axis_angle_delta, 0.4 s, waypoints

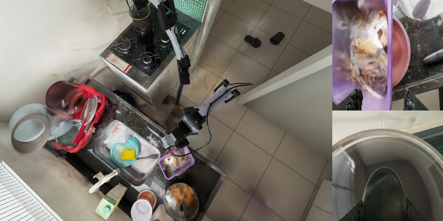R 300 -722 157, 30 -52 -80, -86 -50 0, 31. L 137 353 193, 23 51 -83, 37 -83 -41, 39. Camera 170 300 901, 0 -22 -98, -99 10 -2

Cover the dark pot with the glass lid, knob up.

right position: -0.3 0.1 -0.3; rotation: 0.93 -0.32 0.18 0.3; gripper: 0.0
left position: 0.0 0.0 0.0; rotation: 0.47 -0.87 0.17 0.1; gripper: 4.0
